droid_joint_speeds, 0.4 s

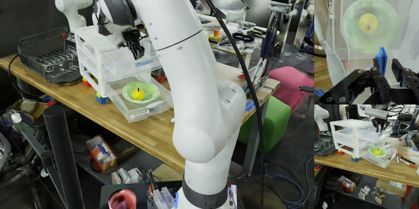R joints 55 29 -43 -104 6 136 75, 671 157 263, 23 -18 -96, 87 47 12, 24. Camera -531 169 793, 84 -7 -54, -8 -100 0

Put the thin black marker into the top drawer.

[0.03, -0.08, -0.04, 0.03, -0.06, -0.10, 0.01, 0.72]
